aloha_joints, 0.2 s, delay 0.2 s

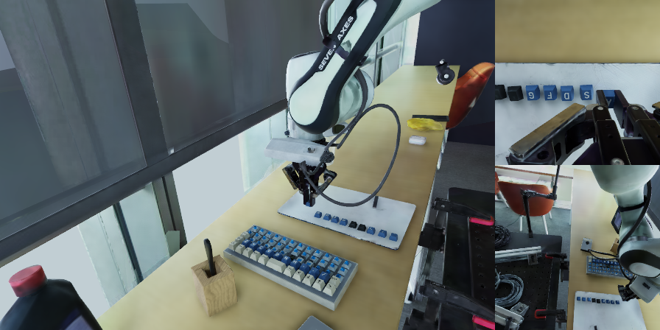R joints 7 45 -11 -105 15 148 78, 627 -42 49, -1 0 -100, 100 -2 -1, 15. Camera 352 557 450, 56 -72 -41, -81 -57 -9
[0.121, 0.779, -0.187, -1.831, 0.255, 2.575, 1.362, 0.16]

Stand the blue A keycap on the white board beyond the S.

[0.109, 0.838, -0.181, -1.777, 0.262, 2.593, 1.357, 0.00]
